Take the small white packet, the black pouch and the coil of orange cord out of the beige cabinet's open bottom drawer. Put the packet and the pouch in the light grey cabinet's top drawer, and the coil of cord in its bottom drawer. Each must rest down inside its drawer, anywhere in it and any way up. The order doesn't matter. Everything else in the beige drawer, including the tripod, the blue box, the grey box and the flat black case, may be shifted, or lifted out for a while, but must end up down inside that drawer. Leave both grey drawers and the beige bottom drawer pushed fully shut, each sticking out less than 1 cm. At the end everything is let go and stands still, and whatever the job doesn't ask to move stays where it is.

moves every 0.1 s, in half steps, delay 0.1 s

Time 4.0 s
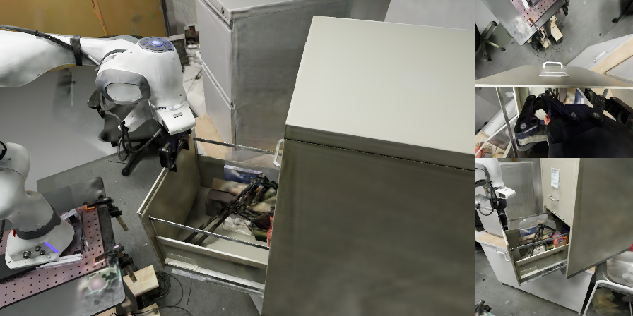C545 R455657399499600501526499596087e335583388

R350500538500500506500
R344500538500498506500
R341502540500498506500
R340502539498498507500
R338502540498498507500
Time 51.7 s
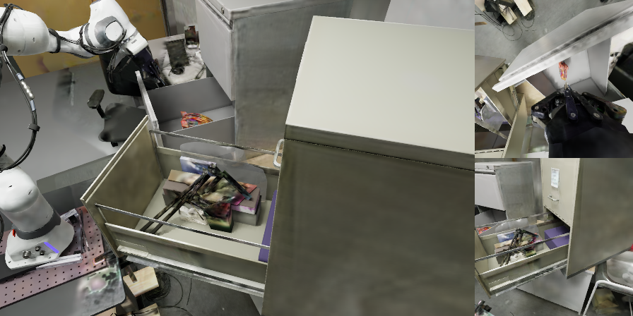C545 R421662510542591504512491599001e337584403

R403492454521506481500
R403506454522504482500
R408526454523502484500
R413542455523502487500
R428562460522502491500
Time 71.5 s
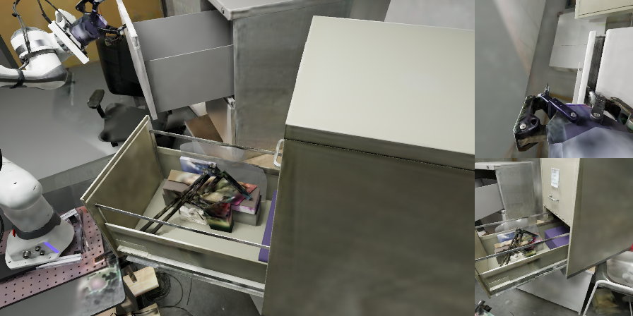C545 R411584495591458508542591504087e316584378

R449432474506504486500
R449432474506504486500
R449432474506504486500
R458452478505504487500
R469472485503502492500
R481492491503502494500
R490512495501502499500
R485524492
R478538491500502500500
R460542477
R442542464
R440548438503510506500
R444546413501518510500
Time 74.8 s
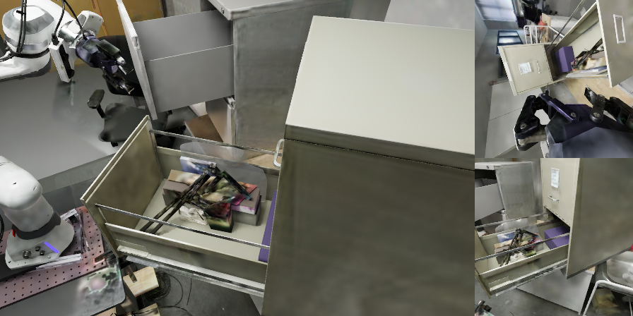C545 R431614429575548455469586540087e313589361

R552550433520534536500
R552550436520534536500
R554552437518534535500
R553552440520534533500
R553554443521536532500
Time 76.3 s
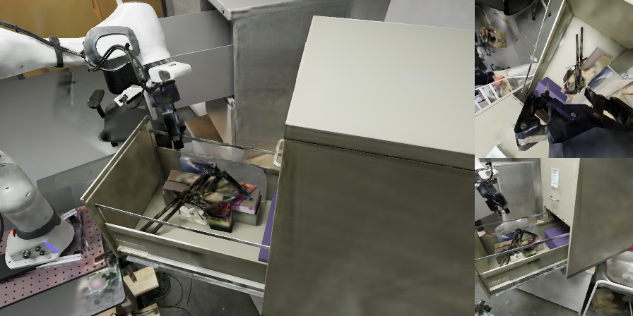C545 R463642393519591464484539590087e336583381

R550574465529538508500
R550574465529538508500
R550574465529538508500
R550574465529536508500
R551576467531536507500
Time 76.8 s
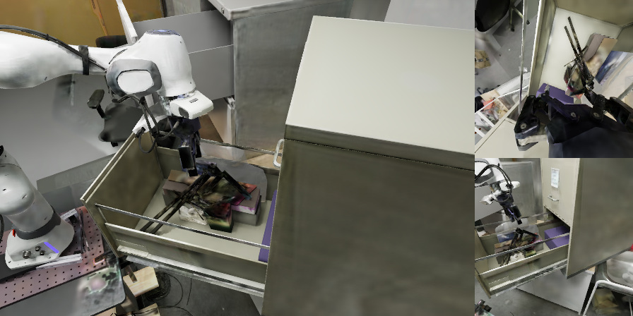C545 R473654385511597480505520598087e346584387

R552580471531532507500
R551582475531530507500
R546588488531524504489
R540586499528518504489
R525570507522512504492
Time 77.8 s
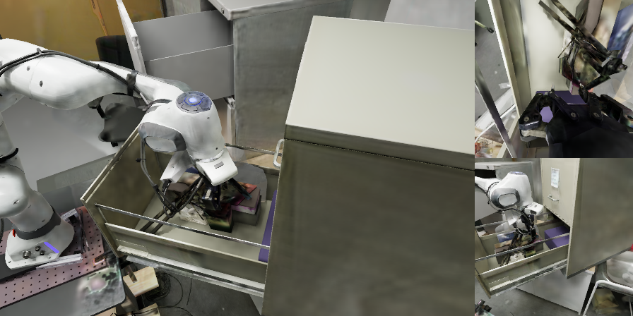C545 R487676379511599506525492596065e363590396

R492536524514500503500
R489534526513498502500
R489532526514498503500
R489532526514498503500
R488534525514500503500
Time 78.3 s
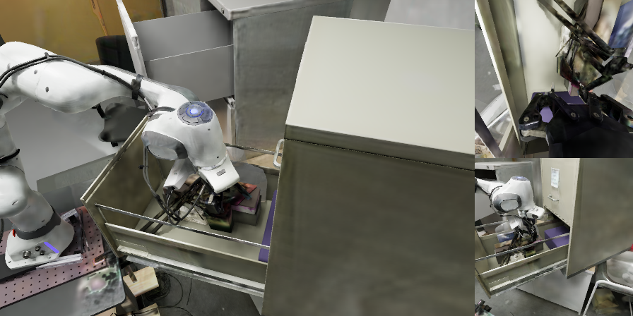C545 R488680380512599510525487596065e365590396

R488530522511500503500
R486524521510500505500
R485518522508500503500
R485516522508500503500
R485514522508500503500
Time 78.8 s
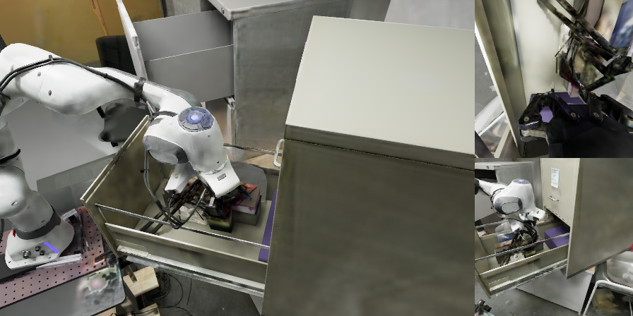C545 R489681380513599511525486596065e365591396

R483514523510500505500
R485512519507500505500
R487506512
R490502507
R493498504
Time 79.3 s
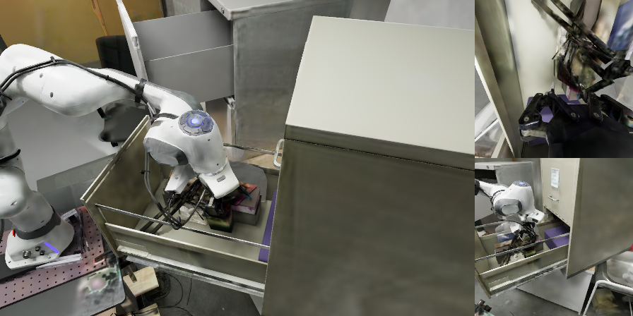C545 R487684383511598514525483595065e365591396

R494496503
R494494503
R496494501
R497494500
hold
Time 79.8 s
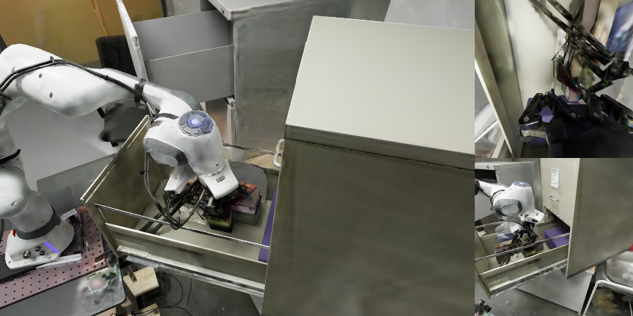C545 R487683383511598515525483595065e365591396

hold
hold
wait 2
R500528503
R500554508500502500500
R500564506500504500500
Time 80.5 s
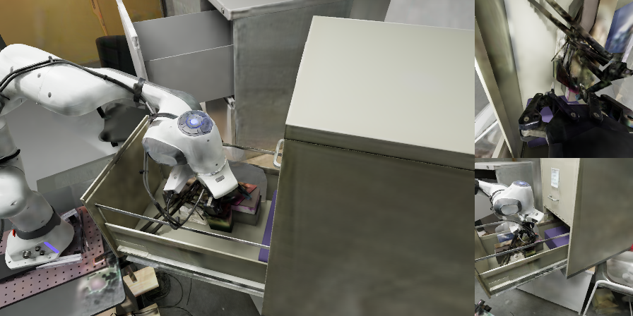C545 R486685384510598516525482595065e365591396

R504566499499506499500
R508554485496506498500
R508540473493506498500
R506524465490506498500
R505514458487506498500
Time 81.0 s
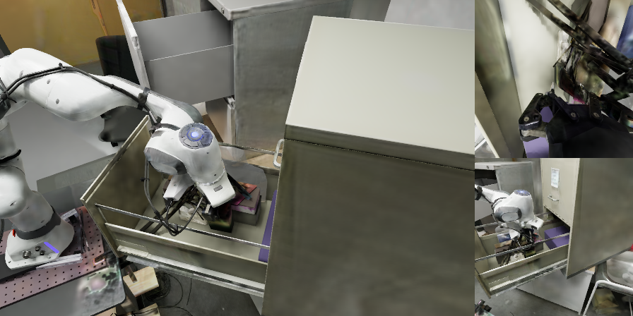C545 R484693383509598515528483595065e366591397

R504524461486506499500
R507532466489506500500
R508532473489506500500
R511536479490506498500
R513536482492504500500
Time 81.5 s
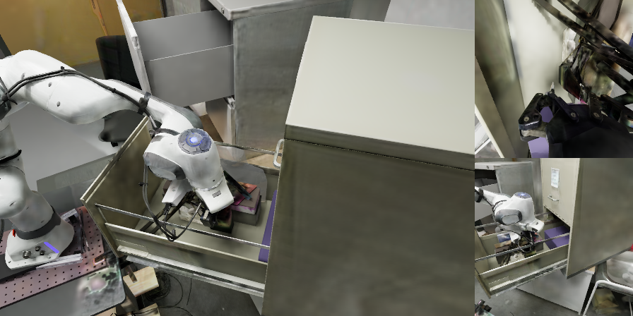C545 R483696380508599513529485595065e367592397

R513534485493504498500
R515534489494504497500
R516532491496504496500
R516532494
R516528491
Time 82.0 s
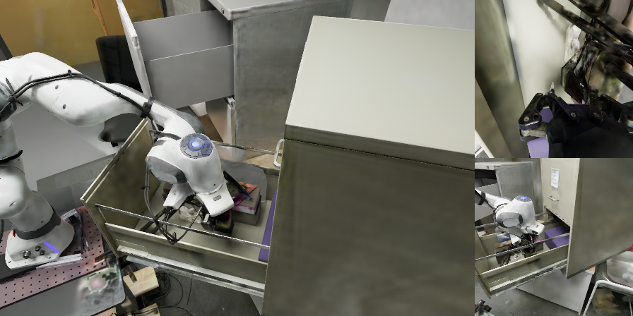C545 R483700379508599512530487595065e369593398

R516522491497502497460
R516518491497502497460
R516514491497502497460
R516512491496502496460
R515512489496500496460
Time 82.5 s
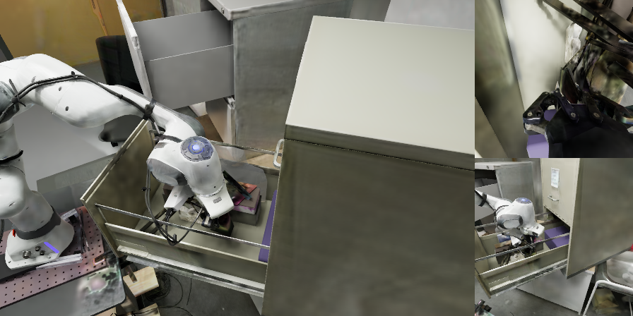C545 R483701379508599512530486594033e369593398

R515512489496500496467
R513512491497500497476
R510512493496502498479
R507512493497502500479
R506512495497500500479
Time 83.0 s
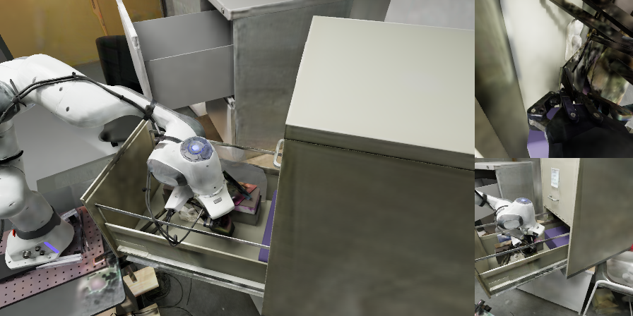C545 R484701379509599511530486594021e370593398

R506512495
R506512495
R506512495
R506510495
R506510495
R504510496
R504510496
R504510496
R504510496
R504510496
R503510494
R503510494
R523488492490500495490
R540466490483500491490
R539424492483500491490
R531380498486500494490
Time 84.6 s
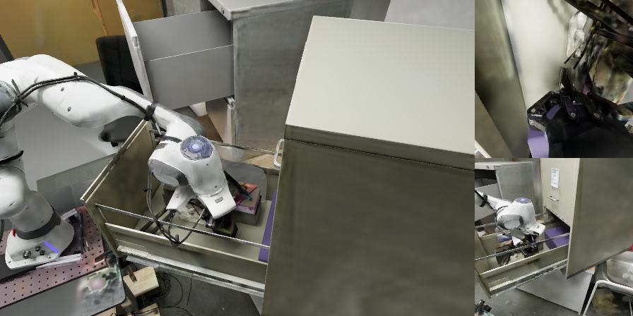C545 R488700377513599507528489595021e369593398

R510344496485496498490
R485320489483492502490
R474356489487494504490
R459360497488494505490
R450364502487492507490
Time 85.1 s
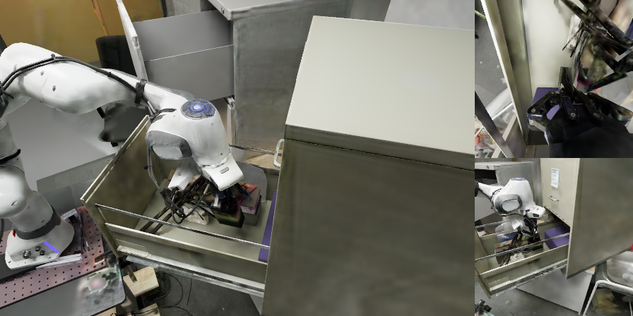C545 R491677376515599499522498597021e364590396

R445362529493494504490
R444356557501498501490
R441360584513506499490
R438366598520510498490
R436372608527512497490
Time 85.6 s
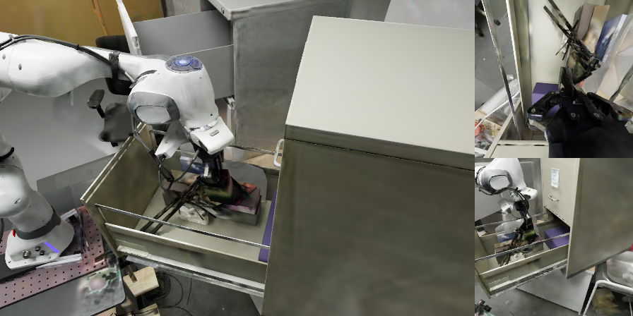C545 R485655387515599501519496598021e354586392

R436376613530514497490
R436378619533516497490
R436380622535516497490
R436382622535516497490
R437382621535516497490
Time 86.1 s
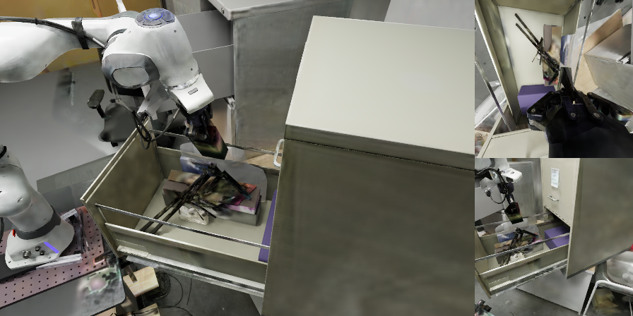C545 R477634409521596519525476594021e345584387

R436382619535514500490
R436384619535514500490
R437384618535514500490
R439386616535516500490
R441384617537516499490
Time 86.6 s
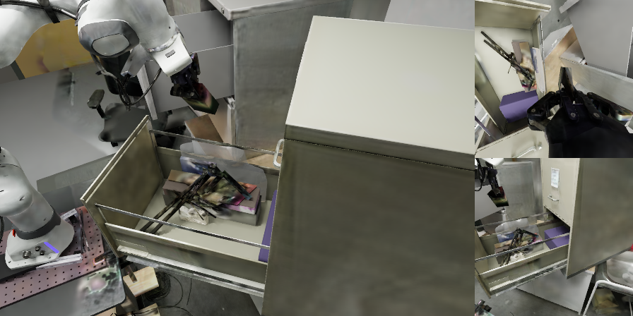C545 R469615433526589537530456585021e338583384

R446384618535516497490
R450396608534516499490
R453406600530516500490
R460422589525516504490
R464430582522516507490
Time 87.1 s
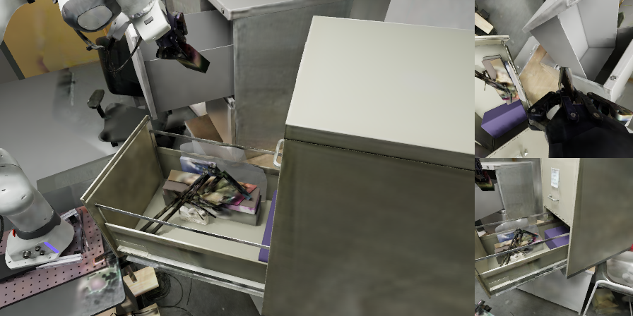C545 R462598455531580551535440572021e334583383

R467440579521518508490
R470444582519518512490
R471456587518522516490
R475462588515524522490
R479478593510526526490
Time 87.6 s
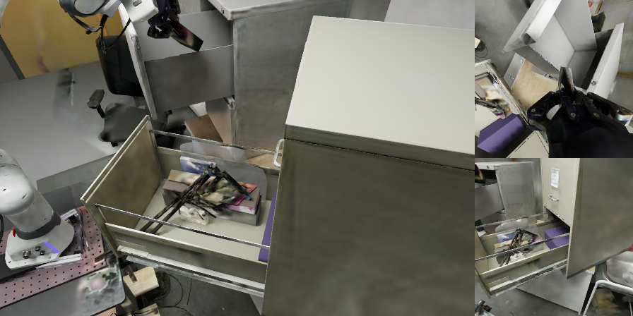C545 R456591471532577556545436562021e334582386

R483490594506528530490
R482506593503528533490
R479516587499530537490
R477526578496530537490
R474532573493530537490
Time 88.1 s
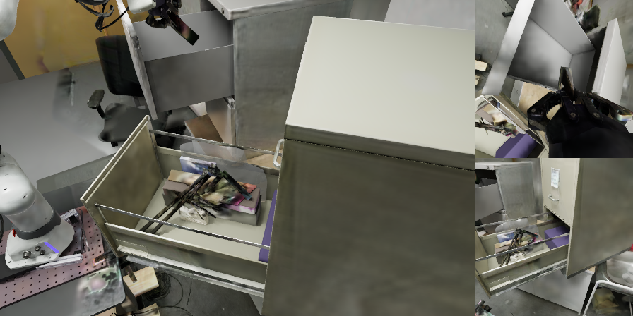C545 R452595489525581554566445552021e339583394

R473538565490532536490
R474542560487532536490
R474546557486532535490
R472546555484530536490
R472548555483530535490
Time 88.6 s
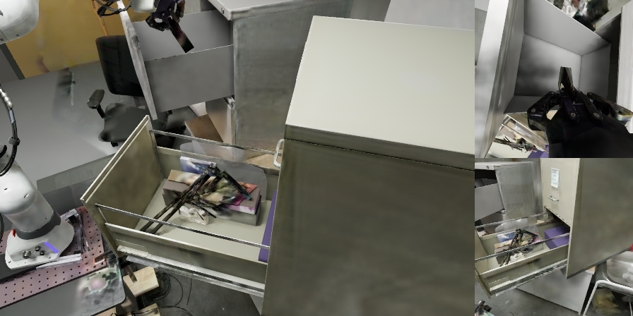C545 R447607502513588546584465542021e346585403

R472546555484530533490
R474546557484530533490
R472546558484530533490
R469546558483528532490
R466546561485526531490
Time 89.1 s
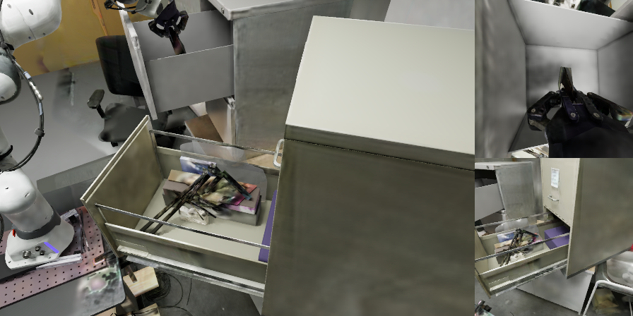C545 R443620513501593537594487530021e354589413

R465546562483522526490
R464546561482520522490
R464546555480514516490
R465542548481510512490
R472528534483508505490
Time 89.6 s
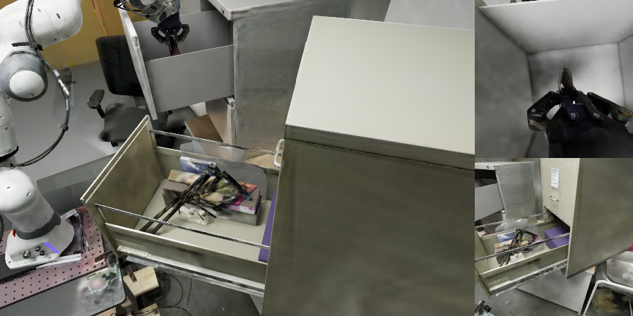C545 R437634525490595528597503523021e360595423

R476520525483508502490
R480510516484506501490
R480506511484506501490
R483502508486506499490
R486500505487506498490
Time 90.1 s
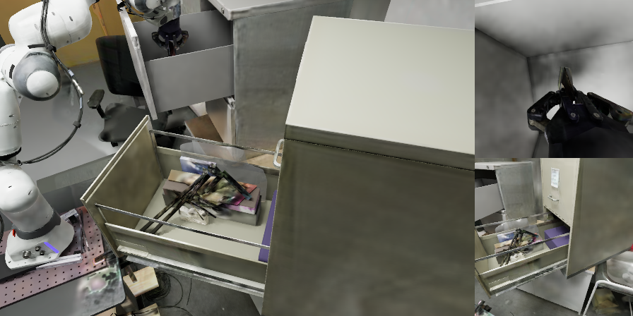C545 R435641530488597523597507522021e362600429

R487498504487504498490
R486492499489504497490
R486492499489504497490
R484496501487506498490
R484498501487506498490
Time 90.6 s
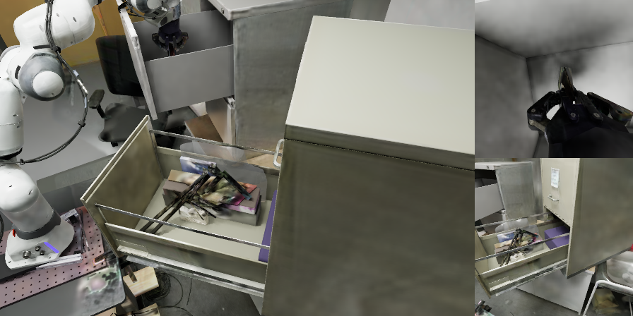C545 R434643531489597520597507522021e363602431

R484498501489506500528
R486498499490504498528
R486498497492504500528
R489496494492504500520
R490490493492506500511
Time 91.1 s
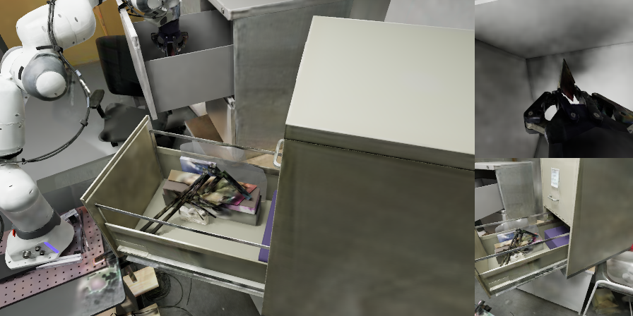C545 R433644533488598519597507522046e363603432

R489486491493506498500
R492488494494504497500
R493492495
R496496496
R500498494
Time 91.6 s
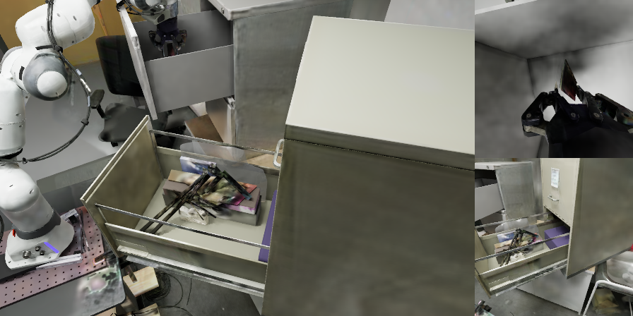C545 R432642532489598516598507520049e363603433

R503500494
R502500496
hold
hold
hold
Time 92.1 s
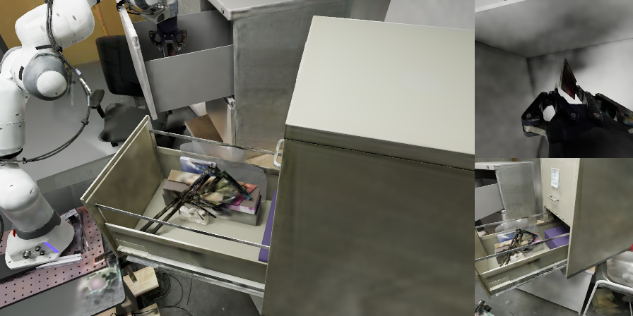C545 R432642532490598516598507520049e363602432

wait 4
R504466483508500503500
R510430469518498508500
R518406448524490505500
R523396430525482501500
R526410422521472494492
R520430422517466489492
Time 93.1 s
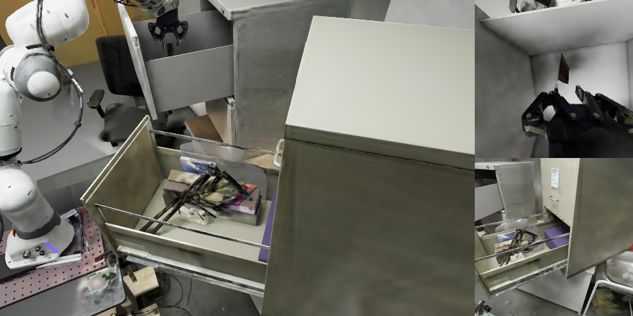C545 R437628523491596525597503526047e362598426

R517446424515464486490
R516456428515462484495
R518458429513462482491
R523456430515462481500
R526456427515462478492
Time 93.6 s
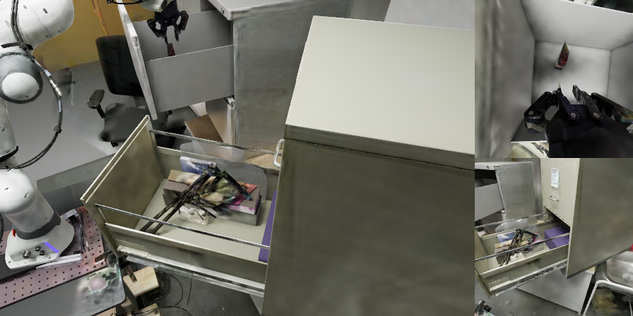C545 R442617508495595530588490546031e359592416

R527456429515462478500
R528460428515462478492
R528462428515462478500
R527468426515462478494
R527472426514462476500
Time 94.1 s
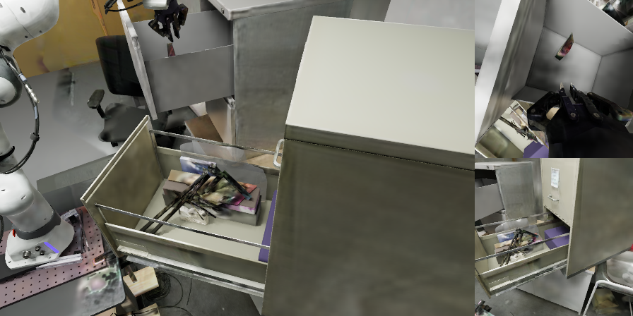C545 R448608493501594535573475564022e354588408

R527486423512464478500
R526498422509464478500
R523516422505468482500
R522528423502472485500
R521538426500478489500
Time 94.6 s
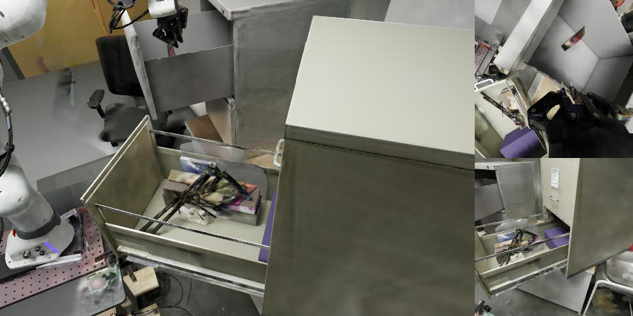C545 R453608476505593537555466577020e350585401

R520544427498480489500
R521548426496484490500
R521550426495486491500
R523552424492488491500
R523552424490488493500
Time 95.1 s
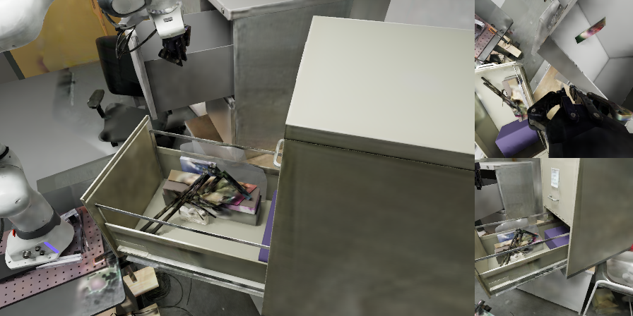C545 R457616462504594535546468583020e347584396

R523552424489488494500
R524552423489490494500
R526552425489490494500
R526554425489490494500
R526552425489490494500
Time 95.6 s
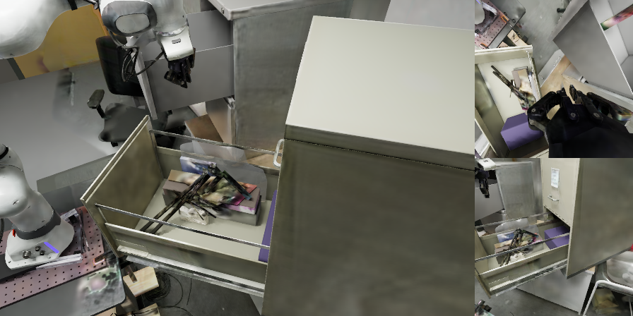C545 R461627447502596528542474587020e347584394

R526552425489490494500
R527552423489490494500
R527552423489490494500
R529552425489490494500
R529552425489490494500
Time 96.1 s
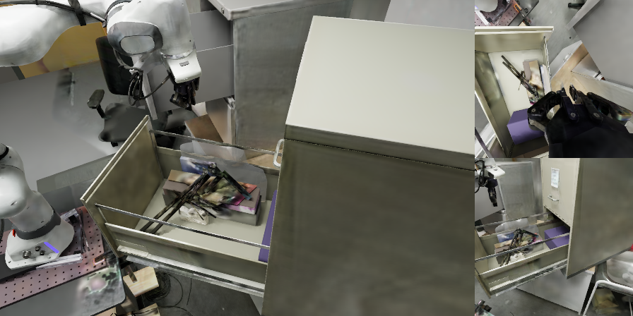C545 R464637432501598521537480591020e347584393

R531552425489490494500
R533554423487490495500
R534554425487490495500
R537556425487492495500
R537558425489492497500
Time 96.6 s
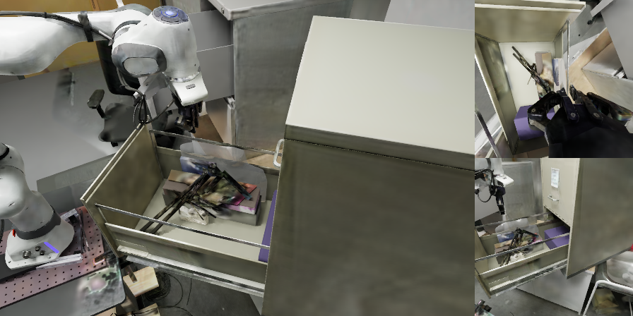C545 R467646418501599515534486593020e348584392

R537560425489492497500
R536560424490492498500
R534562425490494498500
R533562426493494498500
R533564426494496500500
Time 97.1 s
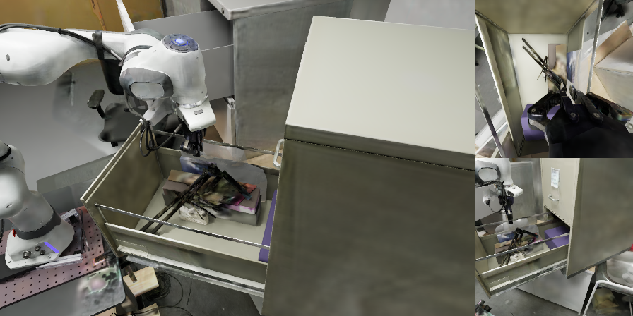C545 R470658404499599510532491594020e351585391

R531566428496498501500
R530566429497500503500
R527570435501502504500
R525572439505502506500
R520578448511504506500
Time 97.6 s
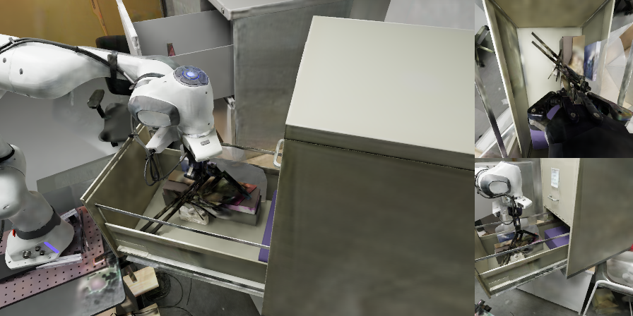C545 R471670390494599509534494594020e357587391

R517582454515504505500
R511588471518504502500
R505592482521504499500
R497590503524504497500
R492580512526502495500
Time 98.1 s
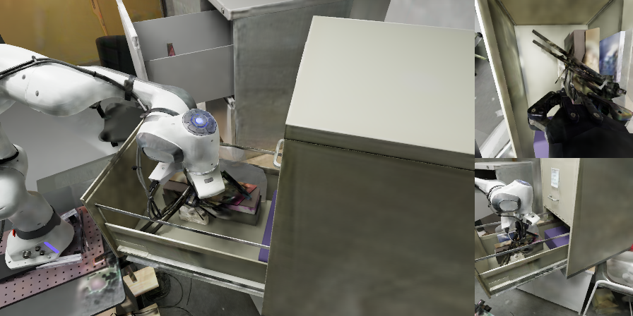C545 R470686384489597520538485591020e362589391

R495560515521502494500
R496548517519500494500
R501540516516500491500
R502536514514500492500
R502532511512500492500
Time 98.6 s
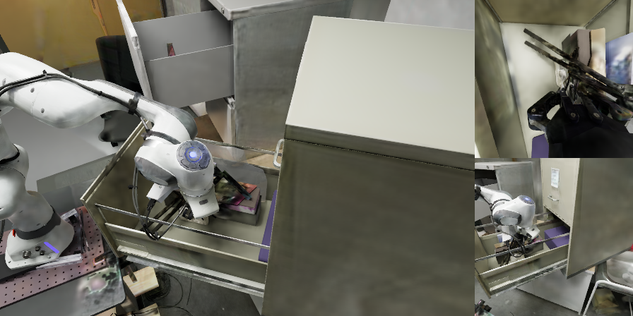C545 R466696387490594532539474588020e363590390

R505526509510500493500
R507522507510500493500
R510520507507500493500
R511520506507500493500
R511522506507500493500
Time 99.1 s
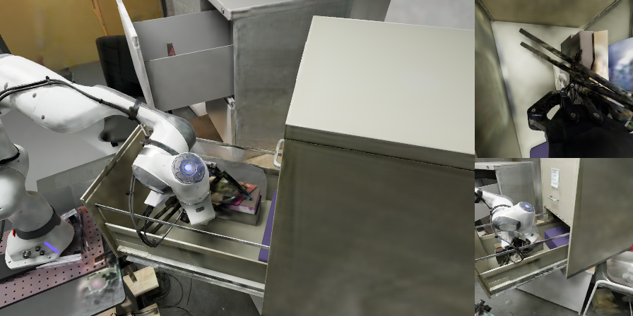C545 R464700389491593537539470587020e363590390

R513518505506500495500
R514514501505500493500
R518510499502500493500
R518506499502500493500
R518506499500500494500
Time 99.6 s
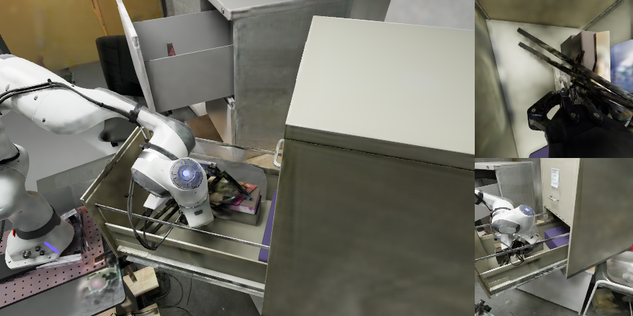C545 R463701390491592538539468586020e363590390

R518504499
R514506498
R510504499
R507502499
R504500499
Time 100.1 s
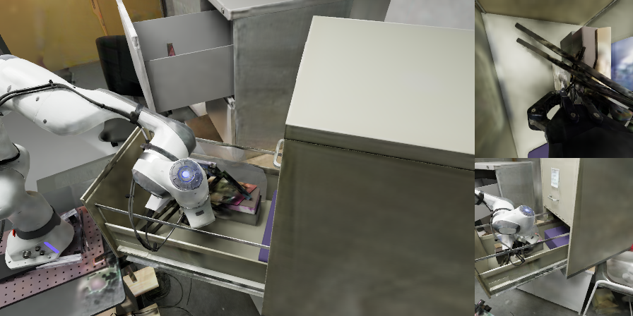C545 R465702390493592539538467586020e364590390

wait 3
R501516499
R499534499501496499500
R499546499
R496552498
R497542497
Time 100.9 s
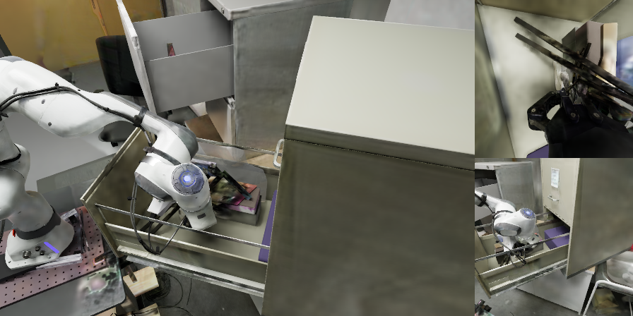C545 R466707389493592539537466586020e366591390

R499528499
R507518493494500500500
R516518485489500500500
R531518474482500498500
R540518463475498499500
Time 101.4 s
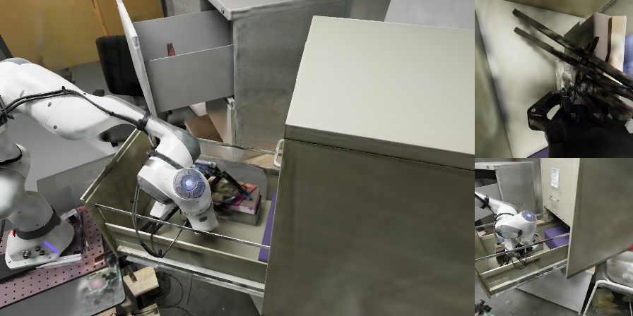C545 R468708389495592538536466587020e369592390

R550516454470498500500
R557516447466500501500
R563516445463500501500
R566516445463500501500
R567514443462500500500
